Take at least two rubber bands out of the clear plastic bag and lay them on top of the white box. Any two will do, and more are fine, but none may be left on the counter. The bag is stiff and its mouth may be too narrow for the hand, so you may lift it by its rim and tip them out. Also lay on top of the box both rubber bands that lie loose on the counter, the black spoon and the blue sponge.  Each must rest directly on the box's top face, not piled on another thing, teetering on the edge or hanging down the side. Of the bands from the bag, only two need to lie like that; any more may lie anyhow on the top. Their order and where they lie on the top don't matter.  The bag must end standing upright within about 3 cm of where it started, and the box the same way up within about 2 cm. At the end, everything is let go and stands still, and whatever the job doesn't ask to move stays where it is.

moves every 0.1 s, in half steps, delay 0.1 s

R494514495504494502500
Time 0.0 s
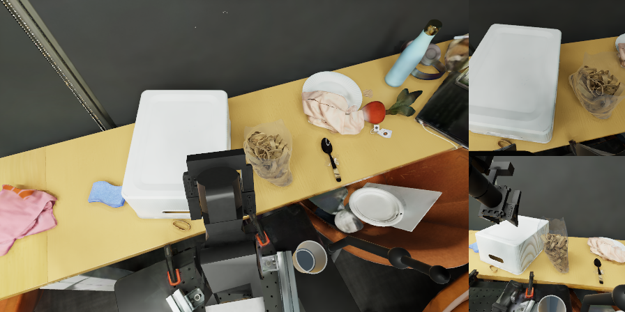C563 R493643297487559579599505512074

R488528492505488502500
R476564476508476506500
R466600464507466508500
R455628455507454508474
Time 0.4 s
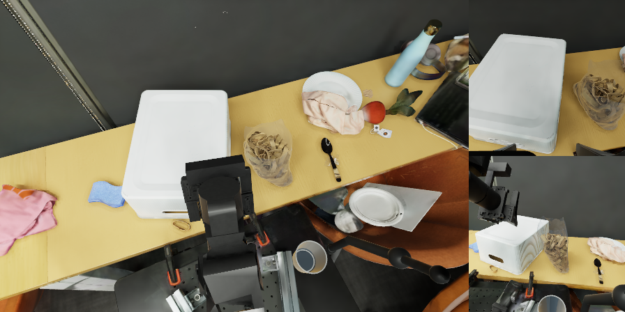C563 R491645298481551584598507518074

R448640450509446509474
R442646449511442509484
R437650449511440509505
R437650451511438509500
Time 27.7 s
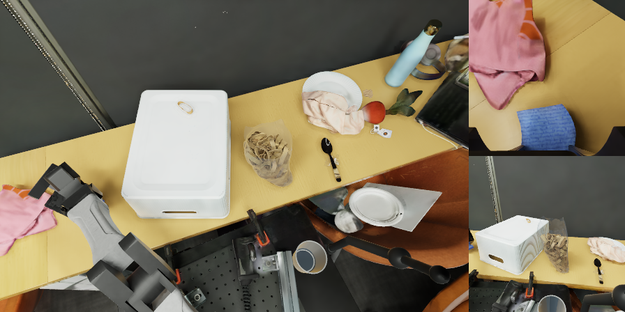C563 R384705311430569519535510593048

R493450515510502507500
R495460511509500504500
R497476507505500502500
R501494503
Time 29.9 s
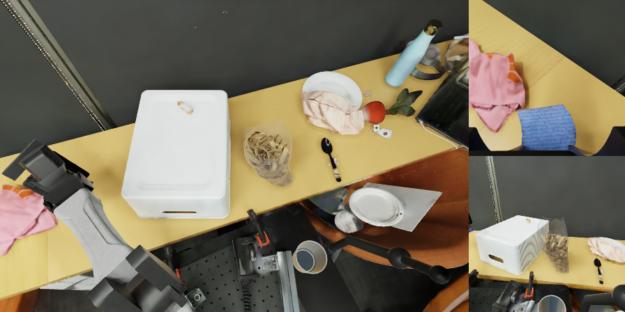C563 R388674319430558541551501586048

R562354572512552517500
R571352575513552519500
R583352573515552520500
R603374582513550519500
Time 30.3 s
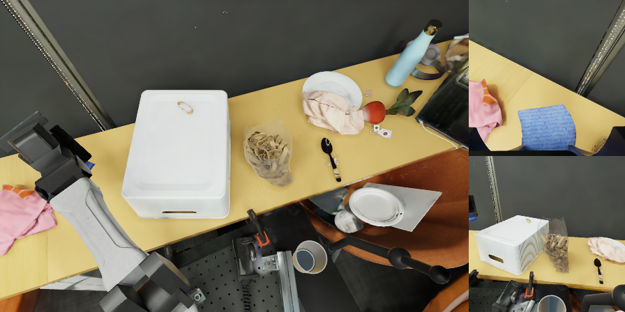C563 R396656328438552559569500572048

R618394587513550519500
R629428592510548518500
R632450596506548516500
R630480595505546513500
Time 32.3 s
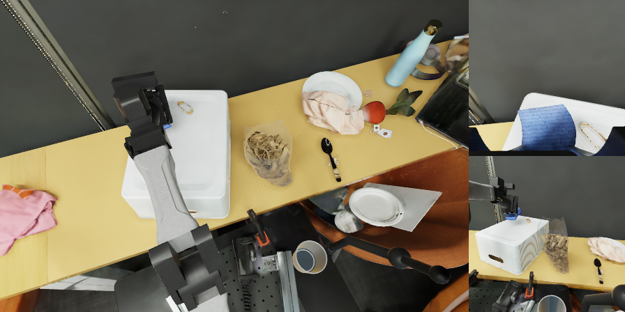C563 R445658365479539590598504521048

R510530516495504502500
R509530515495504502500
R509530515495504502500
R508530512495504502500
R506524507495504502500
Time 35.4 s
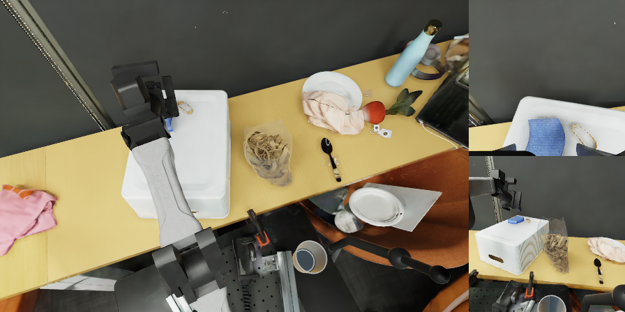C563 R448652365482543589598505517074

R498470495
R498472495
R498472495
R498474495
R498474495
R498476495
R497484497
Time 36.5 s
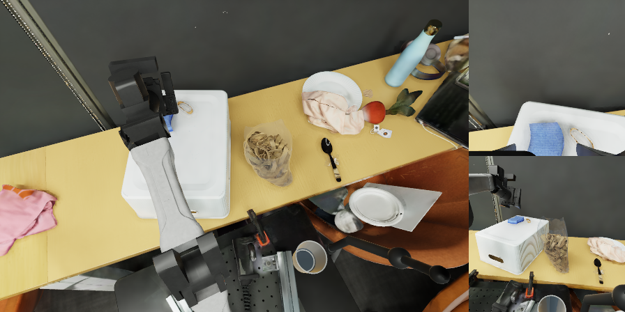C563 R448647364482540590598505518074

R498508499
R498508499
R498508499
R498508499
R498508499
R498508499
R485510495500502500500
R470510488503506499500
R440514477507512499500
R422516469510518498500
R403518458514526498500
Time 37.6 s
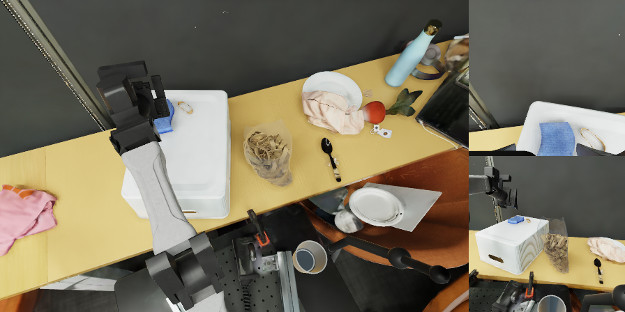C563 R440648362482538591598503518074

R395520456518532499500
R401552457517540497460
R407586464515544496460
R422626473513548495475
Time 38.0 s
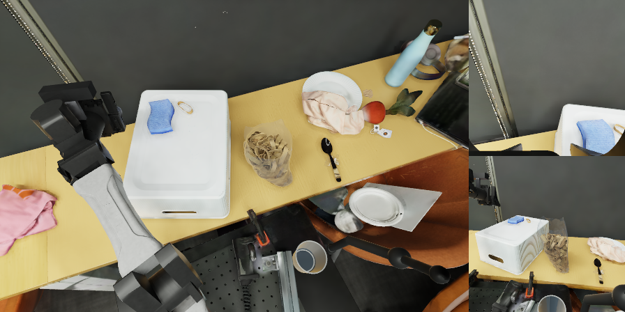C563 R418645352488526596599503512048

R434644476513550495500
R464656482513550495509
R488656488514550498500
R523658497512548497500
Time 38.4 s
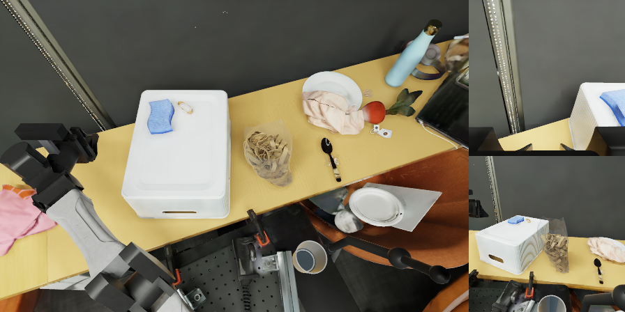C563 R402663346504518598600501495033

R547664502509546495500
R558658502505540494500
R561654502500534491500
R555638501497528492500
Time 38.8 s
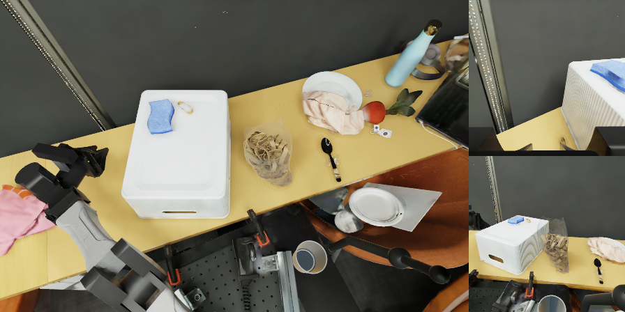C563 R404680346521510597598504478033

R548620500498524495500
R543600502500520496500
R540590503500518496500
R539584502496514494500
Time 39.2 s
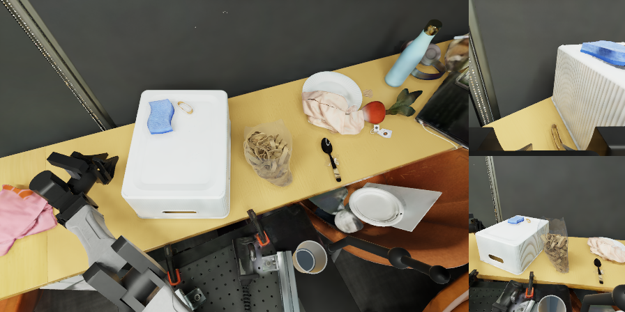C563 R407689345528509595596503471033

R537582501496512494500
R534576502496512494500
R531572503496510494500
R530570503494510493500
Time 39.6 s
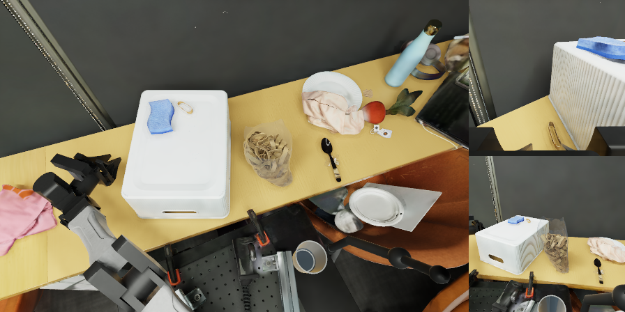C563 R408692345530508595595504469033

R530566503494510493500
R530564503496508494500
R529562504495508496500
R525554503496508494500
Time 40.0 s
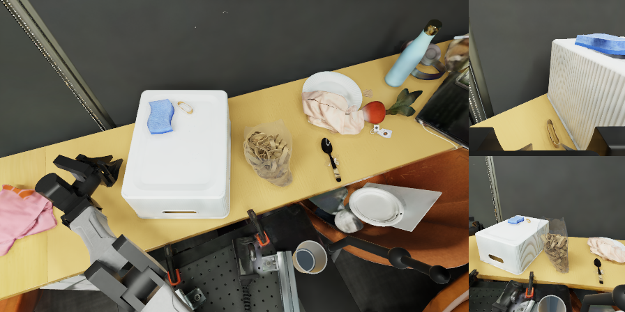C563 R409694345532508594595503468033

R519540502495506496500
R507516499
R496494498
R493484501
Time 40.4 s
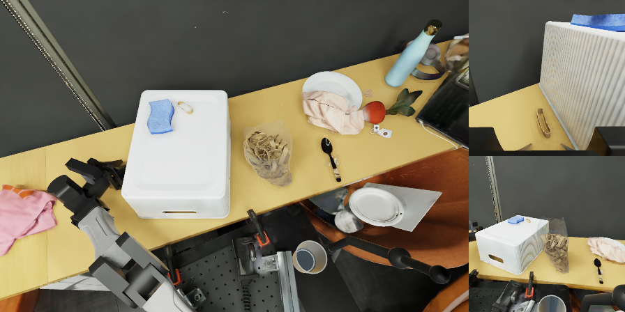C563 R413702345535510593594499465033

R493484501
R493484501
R495484502
R495484502
R495484502
R497486503
R497486503
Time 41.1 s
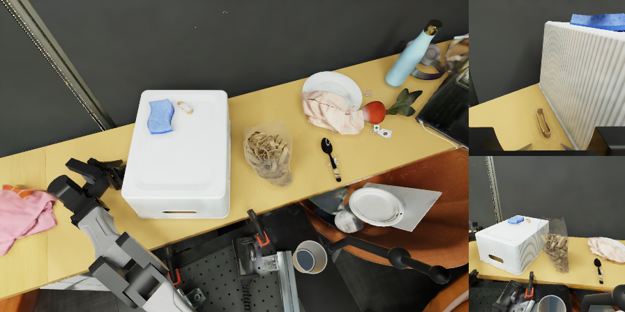C563 R413702345535510593594499465033

R497488503
R497488503
R497490501
R500494500
R500494500
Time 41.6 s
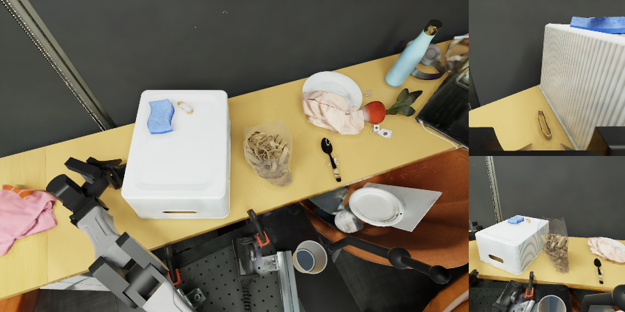C563 R413701345535510593594500465033

R500494500
R504496511
R509498524
R510500535
R518510548
R523534550496498494500
R528564546492496490500
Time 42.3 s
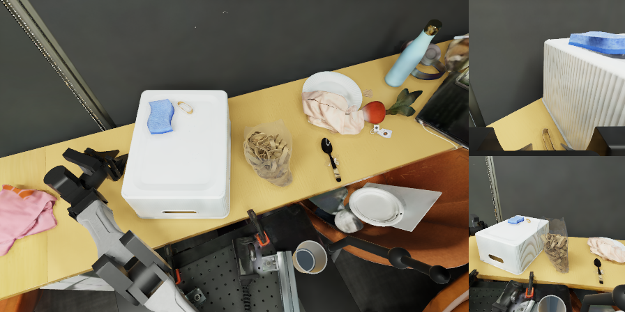C563 R413693351536507593593508464033

R521594527487494485500
R511604514487494485500
R503596503488494488500
R503584499490496489500
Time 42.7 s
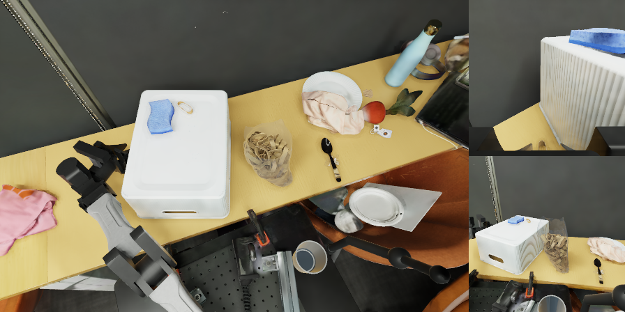C563 R417697357536508593593506463033

R501572498492496490500
R502566496493496492500
R502562495491496491500
R502562495491496491500
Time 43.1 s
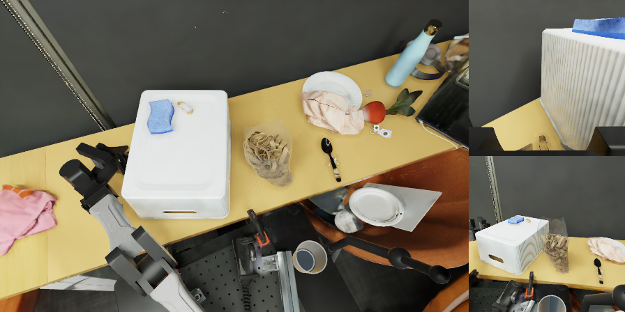C563 R416700357536508593593506464033

R502562495492496490500
R502562495492496490500
R502562495492496490500
R502562495493498492500
R504554495493498492500
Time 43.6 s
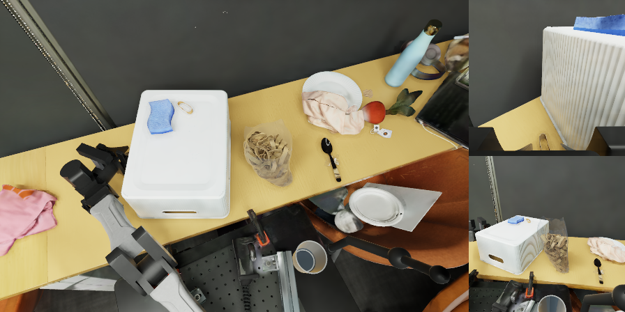C563 R416702357535508593593504464033

R503534497495498496500
R500506500
hold
R498500499498498499495
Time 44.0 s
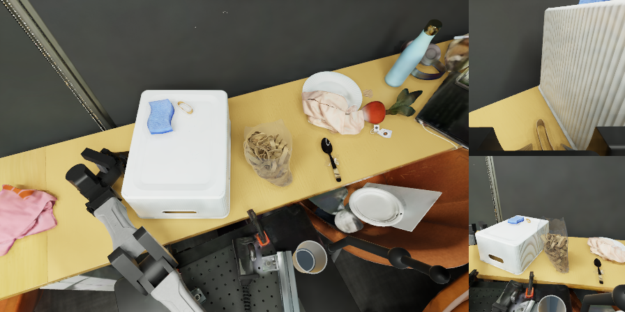C563 R417708356535510593594501465033

R498500499498498499495
R501500498498500499495
R503498497499502497495
R503498499501502498495
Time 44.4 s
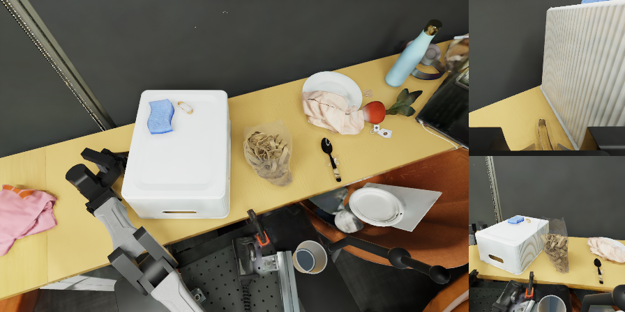C563 R416708356534510594594502466025

R503498497501502498495
R505498498500502500495
R504500500500502500495
R503500499500502500495
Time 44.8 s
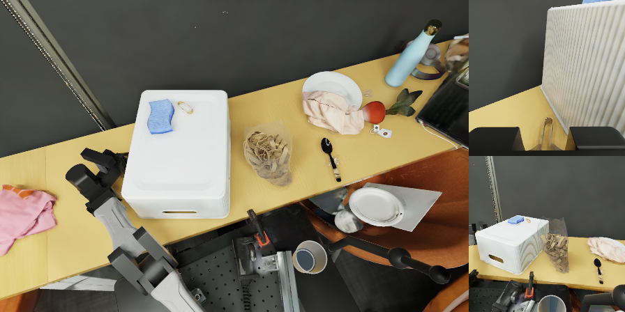C563 R417708356534510594594501466012

R501498498500502500495
R501498498500500500495
R502498501500502500495
R503500499500502500495
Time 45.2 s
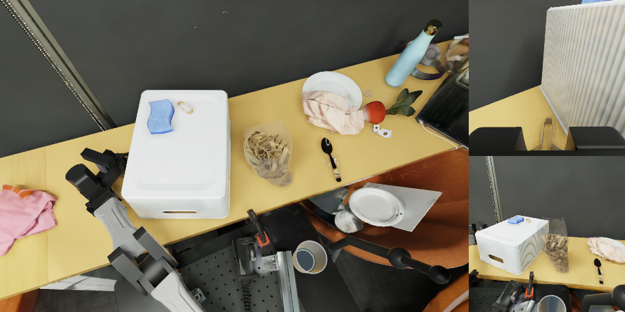C563 R417708356534510593594501466010

R502498501500500500509
R496488489
R494478480
R489460466
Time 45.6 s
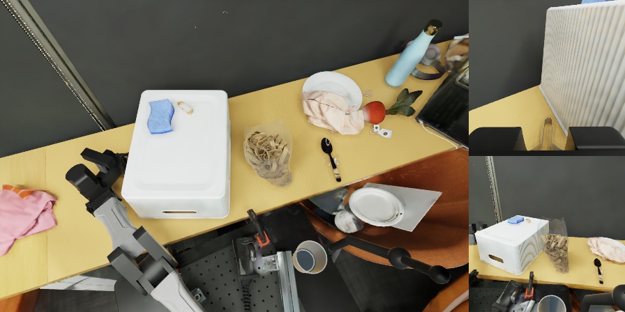C563 R417708356534510593594500466010

R477444454
R468434455506500505500
R462424458508498510500
R468422470508500510500
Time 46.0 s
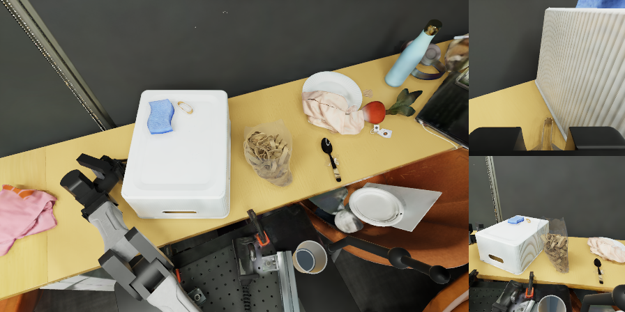C563 R417707349535512593594494465010

R477420483509502513500
R482424492511502514500
R485432495511500514500
R485442495510500511500
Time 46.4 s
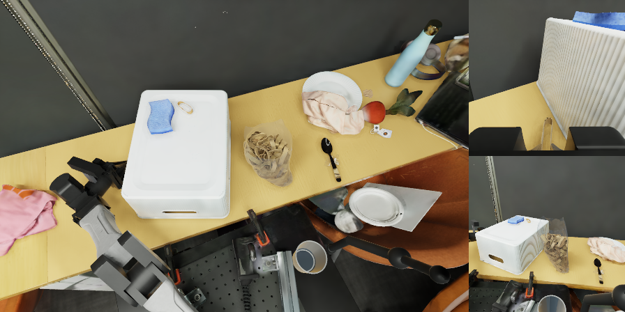C563 R415703345536512593593494465010

R481448498510498511500
R480448500510498511500
R480448500508498510500
R482448501508498510500
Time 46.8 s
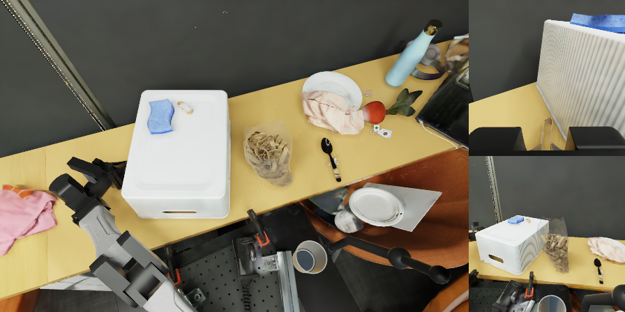C563 R415702345536511593593495465010

R484452501507498510500
R488464501505500509500
R495482502504500506500
hold
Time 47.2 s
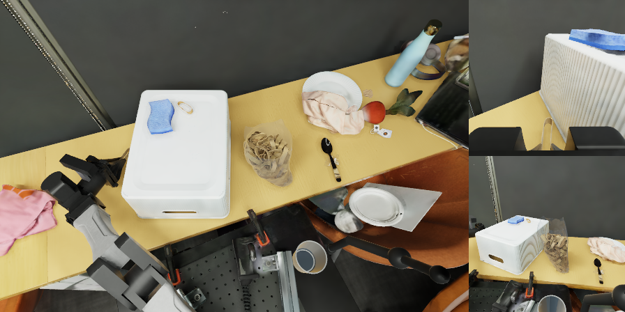C563 R413695345535510593594500465010

R499506502
R500506500
R500506500
R500506500
R500506500
R500506500
R500506500
R500506500
R500506500
R497490501498498499500
R495474502
R488440501497492501500
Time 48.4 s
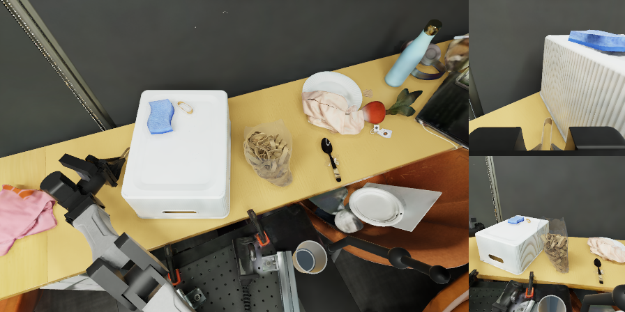C563 R413695345535510593594500465010

R480404504500488504500
R476360504500482509500
R473322507501478512500
R480302511500476513500
